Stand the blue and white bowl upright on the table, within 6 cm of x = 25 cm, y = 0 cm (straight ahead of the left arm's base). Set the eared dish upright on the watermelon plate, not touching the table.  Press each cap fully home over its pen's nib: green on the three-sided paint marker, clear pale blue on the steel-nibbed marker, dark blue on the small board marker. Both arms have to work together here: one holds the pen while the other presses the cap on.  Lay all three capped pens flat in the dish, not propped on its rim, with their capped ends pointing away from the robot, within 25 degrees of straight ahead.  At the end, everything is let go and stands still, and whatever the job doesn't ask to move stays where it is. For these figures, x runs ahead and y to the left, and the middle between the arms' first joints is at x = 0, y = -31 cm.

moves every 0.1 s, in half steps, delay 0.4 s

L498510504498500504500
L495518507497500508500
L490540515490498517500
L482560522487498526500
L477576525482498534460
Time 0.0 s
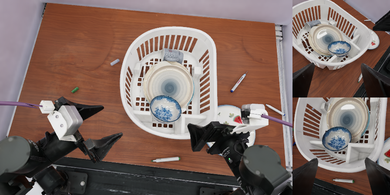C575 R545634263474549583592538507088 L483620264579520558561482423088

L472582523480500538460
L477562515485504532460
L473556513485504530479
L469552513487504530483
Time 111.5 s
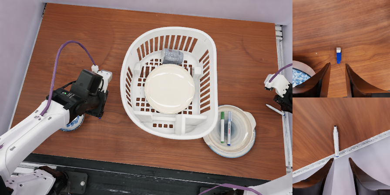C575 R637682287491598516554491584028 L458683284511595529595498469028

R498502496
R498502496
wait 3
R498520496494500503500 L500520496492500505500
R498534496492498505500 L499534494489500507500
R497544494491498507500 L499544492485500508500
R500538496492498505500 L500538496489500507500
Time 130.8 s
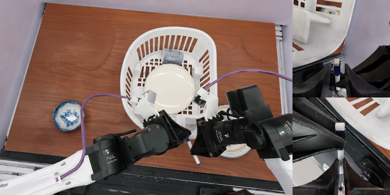C575 R537642245439579496574558534009 L533642258569557546555418518028

L500492496
L495490494
R510498503504502498493 L487484489502502496500
R523498506506504495493 L480476486503502494500
R553498508511510487493 L470468479503504490500
R580496511514514480493 L459464474505504487500
R569496507514512480493 L465474478503504492500
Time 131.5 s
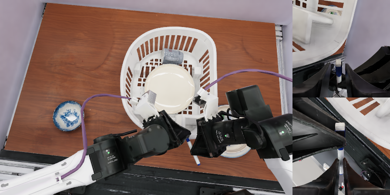C575 R537642245439579496574558534009 L532642257568557545556419518028

R579502505513512474493 L465480476503504492500
R585508505513514470493 L465488474503504494500
R593512508513516468493 L459496472501504494500
R604522513512520466493 L454492469503506492500
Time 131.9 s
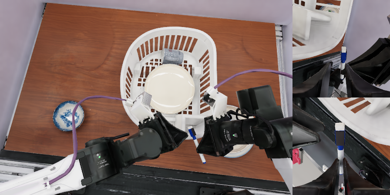C575 R545641247442581503578555530009 L528637255571553546552416516028

R602532511510520465493 L450490467503506492500
R598540509506520465493 L450496465503506492500
R594550516506520465493 L454496467503506492500
R591554526508520467493 L459500470501506494500
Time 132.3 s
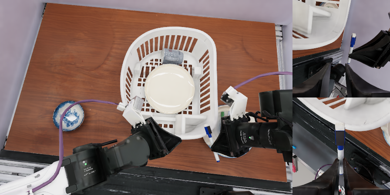C575 R557642248452586514586544525009 L522636251573551545550415514028

R588558533508520467493 L461504474501504494500
R585564541510520467493 L469506477502504496500
R579568546510520467493 L474510481
R578574550510520467493 L480508486
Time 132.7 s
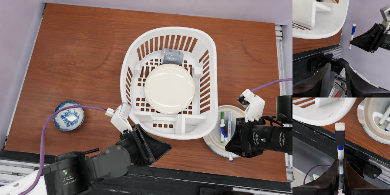C575 R569650248463591517593535514009 L516634247576547545547413512028

R576576554510522467493 L485512492
R575578560510524465493 L489512493
R573578560510526465493 L491512495
R571580563510526465493 L492512497
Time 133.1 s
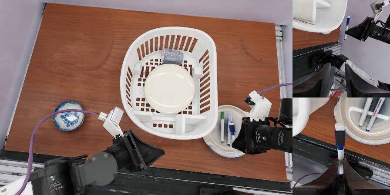C575 R576658251473594521596526508009 L513633244578545544545411511028

R569578561510526467493 L492512497
R562568556509524469493 L492512497
R554560548505522473493 L494510499
R547550541503518475493 L496504498
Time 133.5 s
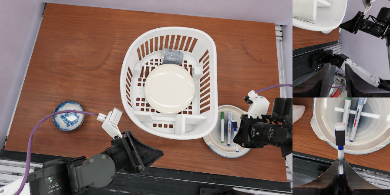C575 R583671256485596523599515500009 L513634244578545544545412510028

R540544534500516480493 L500500500
R533536527498512482493
R528530521496510486493
R524526517497508488493
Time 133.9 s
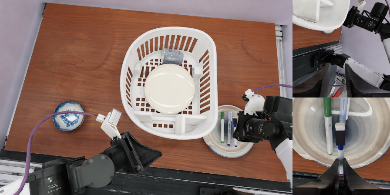C575 R589682261495597523600507493009 L511635243577546543546412511028

R522522514495508490493
R522520514495508490493
R520516514495508490493
R520514516497506490493
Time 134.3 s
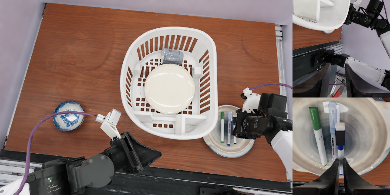C575 R590687262497598519599505491008 L511635243577546543546412511028

R520512518497506490493
R522506520499506488493
R522506520499506488493
R522502518501506488493
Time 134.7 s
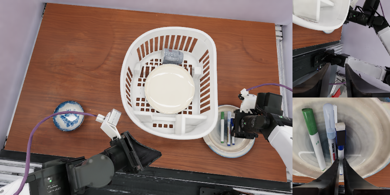C575 R590690261496599515599505490009 L511635243577546543546412511028

R522502516501506488493
R522502516501506488493
R522502516501506488493
R520500514501506490493
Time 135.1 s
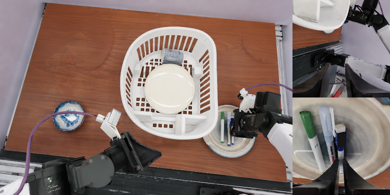C575 R590691261496599514599506490009 L511635243577546543546412511028

R515498512503504492493
R509498507503502494493
R505498506
R501498506
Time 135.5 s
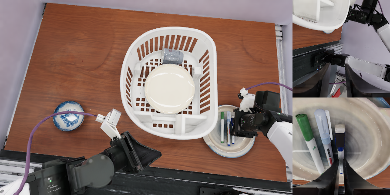C575 R591691262499599513599503489009 L511635243577546543546412511028

R498498504
R498498504
R498498504
R498498504
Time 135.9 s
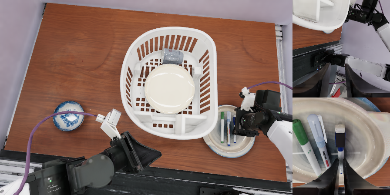C575 R593691263502599513599500487009 L511635243578546543546412511028

R498498504
R498498504
R498498504
R498498502
R498498502
R498498502
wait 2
R498498502500500502514
R498498502500500502511
R498498498500500500510
R497500494
R497500492
R497500492
R497492492500500502500
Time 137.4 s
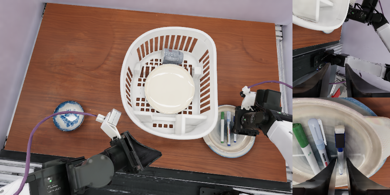C575 R593691264503599515599499487019 L512635243578546543546412511028

R497486492502500500500
R497470492512500499500
R497456490518500496500
R496442482526500495500
R496436478529500493500
R495434470533500492500
R495434468535500492500
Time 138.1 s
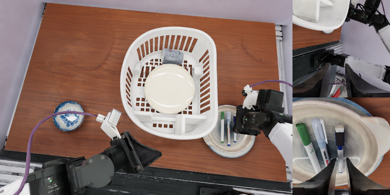C575 R594685265505597525599498487019 L512635243578546543546412511028

R494444466533500492500
R495454468529502493500
R495474472518502496500
R497490476508502499500
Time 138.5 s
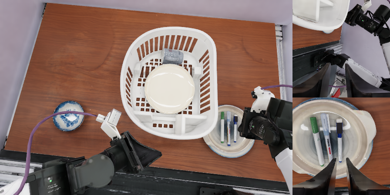C575 R593671264510588546599496486019 L512635243578546543546412511028

R498508482
R498520484492500503500
R498526486490500503500
R498524486490500503500
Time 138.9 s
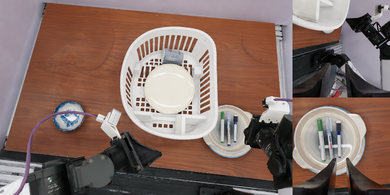C575 R593663262514579560599494485019 L512635243578546543546412511028

R499524488492502503500
R501522488492502503500
R501520490492502503500
R501512494
R500506498
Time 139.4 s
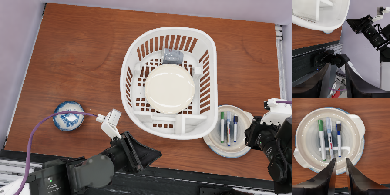C575 R593664261514579560599494485019 L512635243578546543546412511028

R500506498
hold
hold
hold
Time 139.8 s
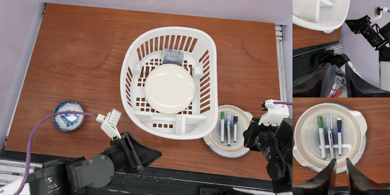C575 R592665260513581558599495486019 L512635243578546543546412511028

hold
hold
hold
hold
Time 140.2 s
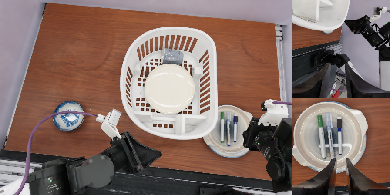C575 R592666260513581557599495486019 L512635243578546543546412511028

hold
hold
hold
hold
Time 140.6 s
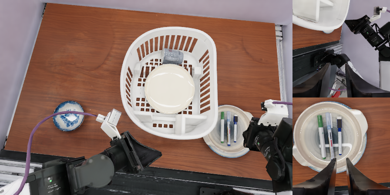C575 R592666260513581557599495486019 L512635243578546543546412511028

hold
hold
hold
hold
